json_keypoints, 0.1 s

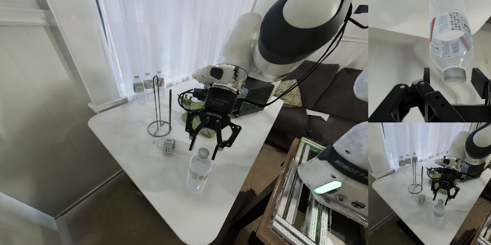R 302 313 189, -21 58 -79, -94 -35 0, 58. Camera 199 505 457, 53 -57 -63, -70 -72 6
{"arm": {"points": [327.8, 243.4, 283.2, 338.8, 326.6, 188.9, 265.6, 299.0, 188.5]}}

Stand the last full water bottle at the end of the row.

{"arm": {"points": [325.3, 242.8, 282.0, 336.4, 325.9, 187.6, 263.0, 298.3, 187.3]}}
